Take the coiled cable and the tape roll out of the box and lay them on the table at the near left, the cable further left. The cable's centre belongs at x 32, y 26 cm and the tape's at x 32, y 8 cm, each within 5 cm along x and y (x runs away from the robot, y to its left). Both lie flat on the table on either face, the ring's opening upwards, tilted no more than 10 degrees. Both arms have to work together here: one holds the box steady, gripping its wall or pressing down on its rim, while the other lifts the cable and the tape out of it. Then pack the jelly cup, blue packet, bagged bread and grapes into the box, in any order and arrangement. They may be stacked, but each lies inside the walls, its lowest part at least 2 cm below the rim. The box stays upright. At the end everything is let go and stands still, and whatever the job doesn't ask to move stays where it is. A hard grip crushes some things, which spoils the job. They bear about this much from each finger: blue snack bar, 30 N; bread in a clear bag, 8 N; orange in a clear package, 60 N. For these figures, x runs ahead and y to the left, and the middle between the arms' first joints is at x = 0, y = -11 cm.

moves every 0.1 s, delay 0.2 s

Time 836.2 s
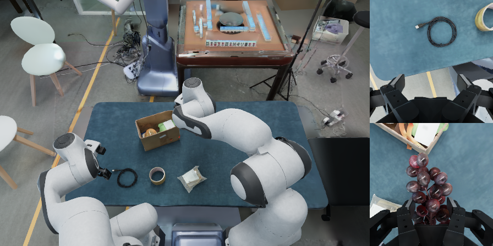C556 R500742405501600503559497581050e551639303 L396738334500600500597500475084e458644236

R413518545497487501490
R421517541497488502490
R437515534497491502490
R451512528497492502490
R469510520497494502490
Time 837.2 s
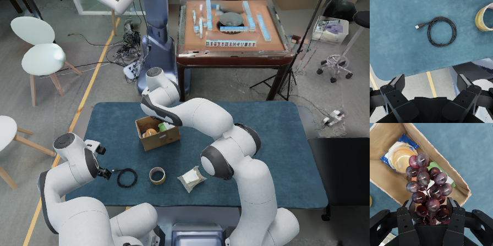C556 R464746423503600502543497590050e533662328 L396738334500600500597500475084e458644236

R492507502497497503490
R494506502498498502490
R496504501
hold
R499498499
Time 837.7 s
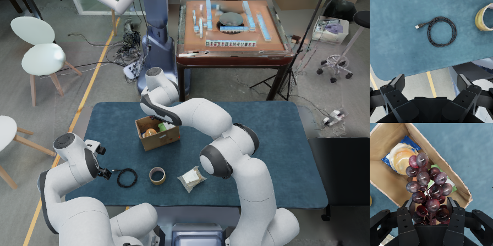C556 R462747424502600501540499592050e533664329 L396738334500600500597500475084e458644236

R500497498
R500497497
R500499497
R501499497
R501499497
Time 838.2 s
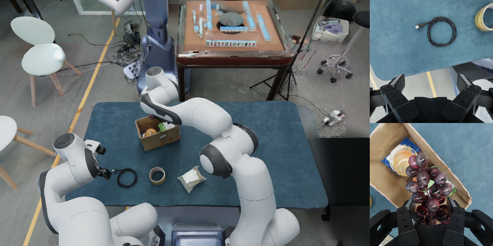C556 R461748425501600500539499592050e533665330 L396738334500600500597500475084e458644236

R501499497
R501499497
R501499497
R501510497
R501521498
R501534498
R500544500
R499550503
R499552505
R500548506
R500544507
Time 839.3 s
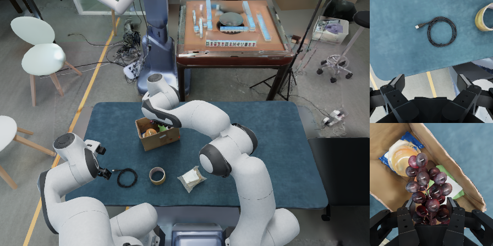C556 R461758422501600498539501592050e532666331 L396738334500600500597500475084e458644236

R500536507
R501530508503501500490
R501525508503501500490
R501522508504501500490
R501517507504501499490
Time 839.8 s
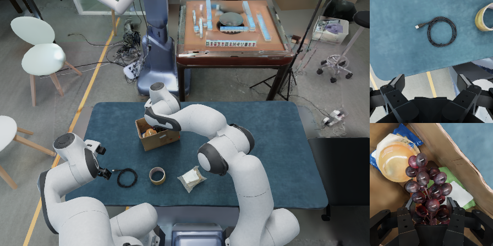C556 R461772422500600497539503592050e531671334 L396738334500600500597500475084e458644236

R501514506503500499490
R500512505503500499514
R500510505503500499512
R500509505503500499512
R500509505503500499508
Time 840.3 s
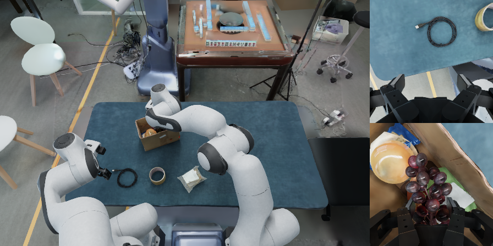C556 R462774423499600497539503592052e531672335 L396738334500600500597500475084e458644236

R500508505503500499500
R500506504503500498500
R501503503
hold
hold
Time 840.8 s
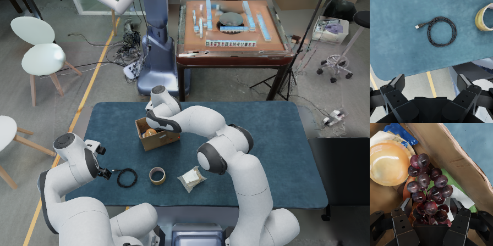C556 R462777424500600499539501592062e531673335 L396738334500600500597500475084e458644236

R499498500
R500498500
R500498501
R501498501
R501498501
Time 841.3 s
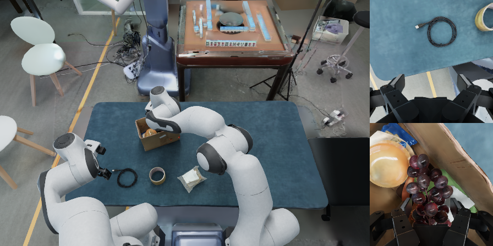C556 R461777424501600500539500592062e531673335 L396738334500600500597500475084e458644236

R500497501
R500497501
R500497500
hold
hold
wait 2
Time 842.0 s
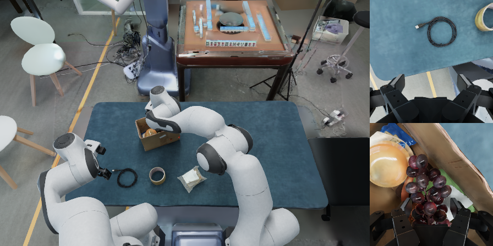C556 R461776424501600501539499592062e531673335 L396738334500600500597500475084e458644236

R500490499
R500478499
R500465499
R501456498
R500442497
R499433496
R506439483497496501523
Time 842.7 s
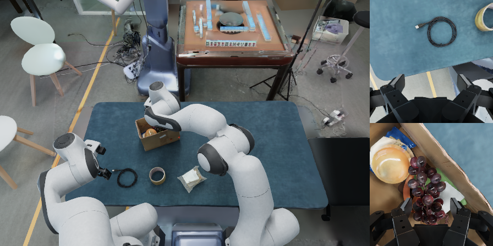C556 R462767425501600502539498592062e531669333 L396738334500600500597500475084e458644236

R512449470497491502523
R526474447496482502523
R539494427495476502512
R550511413495472502500
R555518406496471503500
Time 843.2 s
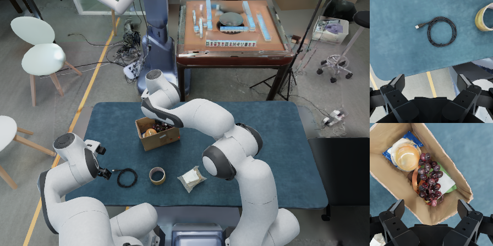C556 R465747420503600503531496595084e536658325 L396738334500600500597500475084e458644236

R557524405497470503500
R557527406498470502500
R555532409499471502500
R553536412499471502500
R551538416499471503500
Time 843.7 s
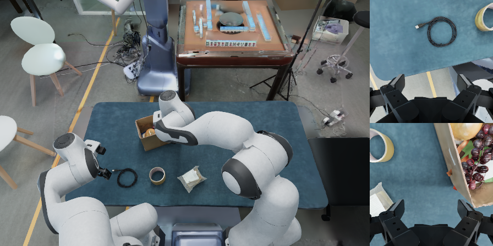C556 R481754391503600501494500600085e547641306 L396738334500600500597500475084e458644236

R550538419499471503500
R545534428500474503500
R541530436501476502500
R532521451501482502500
R523515463501486502500
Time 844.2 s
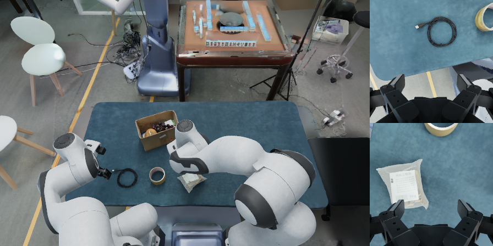C556 R497768362502600499459502591085e552634289 L396738334500600500597500475084e458644236

R512507477501491502500
R504502487501495502500
R499499492501497503500
R497498495500498503500
R498499495500498503500
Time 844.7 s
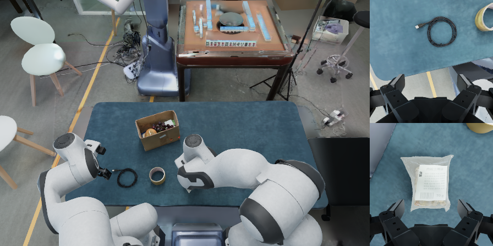C556 R505774352502600500447501585085e553633281 L396738334500600500597500475084e458644236

R498499495
R499499495
R500499496
R501499498
hold
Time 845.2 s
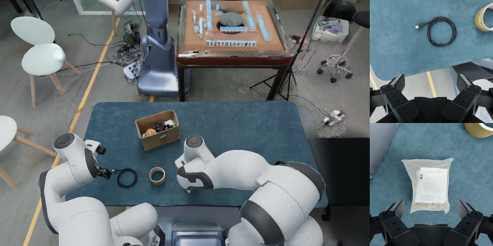C556 R504773351500600500446500584085e553633280 L396738334500600500597500475084e458644236

hold
hold
hold
hold
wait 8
R499510501
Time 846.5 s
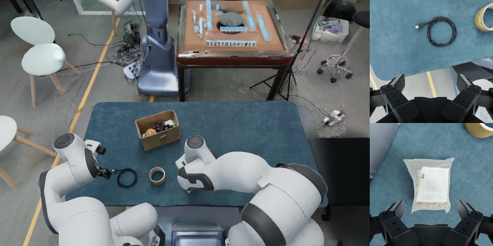C556 R505773351500600500446500584085e553632279 L396738334500600500597500475084e458644236

R499519501
R499526501
R500532501499499499500
R500531501
R499529501
R499525501
R499523502
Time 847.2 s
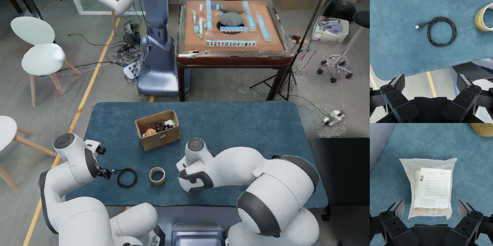C556 R505780351499600500444499583085e552634286 L396738334500600500597500475084e458644236

R499521503
R499521504
R500522504
R500522505
R499522505
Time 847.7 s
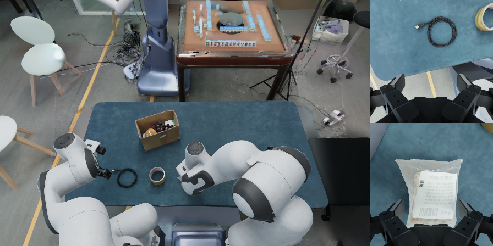C556 R504787350499600500444499583085e551636294 L396738334500600500597500475084e458644236

R498522505
R497517504
R496513504
R495508504
R495506504
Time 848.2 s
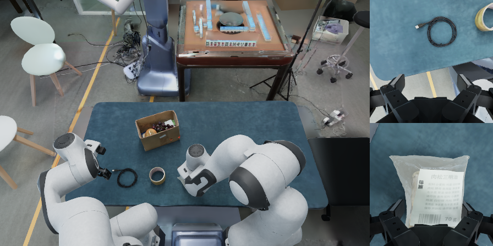C556 R506792350499600500444500583085e550638300 L396738334500600500597500475084e458644236

R496504504
R496505503
R497505502
R498504502
R499503501
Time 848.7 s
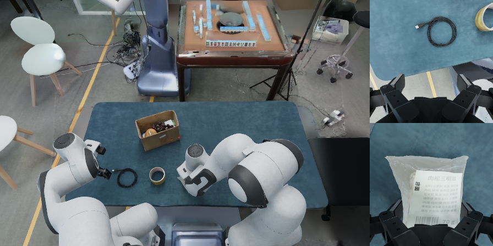C556 R505793351500600500445500583085e549639302 L396738334500600500597500475084e458644236

hold
hold
hold
R501498500
R501498500
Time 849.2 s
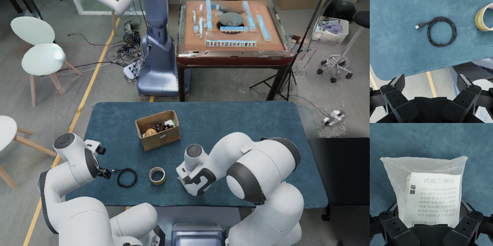C556 R504795351500600500445500584085e549639304 L396738334500600500597500474084e458644236

R501498500
R501498500
R501498500
R501498500
R501498500
R501498500501500500486
R501498500501500500486
R501497500501500500486
R501497500
R501498499
R501498499
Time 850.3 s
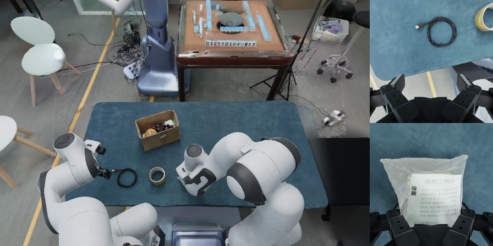C556 R504794351500600500445500584070e549639303 L396738334500600500597500474084e458644236

R501486499
R501473499
R498457503
R495444508499500500500
R486436524500501500500
R476433538500503500500
